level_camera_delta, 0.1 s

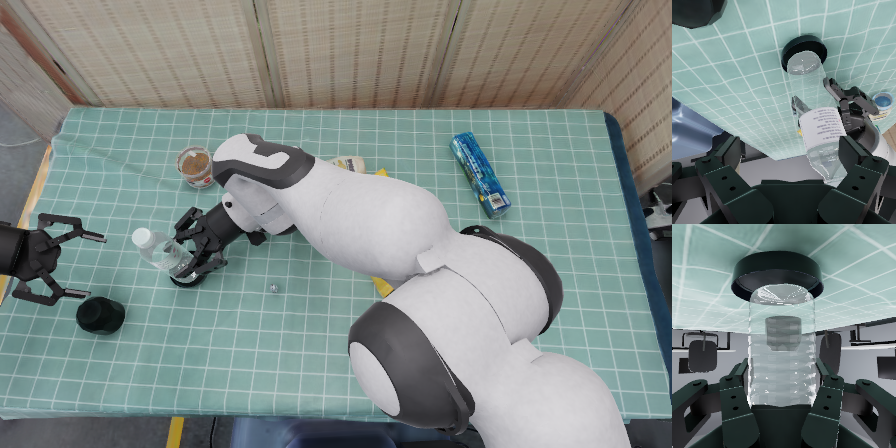R -326 770 236, -81 35 -47, 50 -1 -87, 51. L -427 672 194, 77 63 -3, 18 -17 97, 85. Camera 860, -1 93 37, 100 2 0

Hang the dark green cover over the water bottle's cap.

R495504505501500501461 L476517489511517521500
